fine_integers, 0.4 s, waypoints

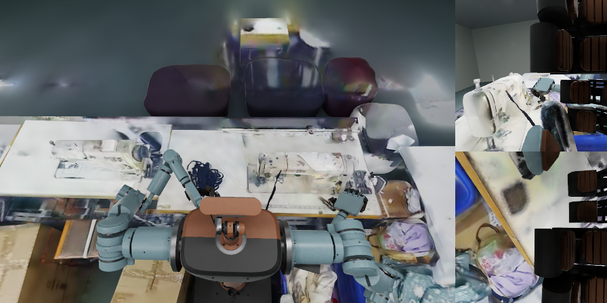R 305 -608 29, -8 -44 -89, -51 79 -35, 27, tips -72 -77 104, -74 -111 111, -53 -125 110, -14 -82 62, 5 -92 53. L 245 68 240, 53 -83 -19, -80 -56 20, 19, tips -70 83 99, -73 117 109, -46 116 103, -12 83 62, 8 92 54. Camera -166 -11 1276, 53 3 -85, 3 -100 -2
30462,-60783,2880,7401,-27855,6246,2654,-7193,-7717,10408,-7391,-11074,11074,-5269,-12493,11039,-1417,-8171,6185,543,-9199,5309,24492,6771,23952,18308,-7699,13546,1859,-7003,8285,9918,-7280,11661,10895,-4577,11560,10268,-1214,8273,6171,835,9185,5363

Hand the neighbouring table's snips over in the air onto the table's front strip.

27901,-52710,7757,10812,-29167,4936,3009,-7176,-7734,10386,-7381,-11052,11063,-5259,-12469,11030,-1416,-8167,6176,543,-9190,5284,24492,6768,23956,18246,-7738,13572,1229,-6901,8227,9939,-7256,11601,10868,-4602,11636,10313,-1212,8242,6102,835,9160,5291
